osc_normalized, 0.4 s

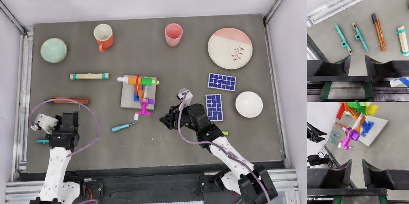R 271 -70 131, 51 71 -47, 47 -70 -54, 34. L 237 342 107, 36 49 -79, 89 -44 13, 48. Camera -14 -11 1441, 26 -1 -97, -5 -100 0

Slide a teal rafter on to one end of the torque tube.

[0.000, 0.000, 0.000, 0.000, 0.000, 0.000, 0.20, -0.133, 0.120, -0.047, -0.098, 0.069, 0.422, -0.14]
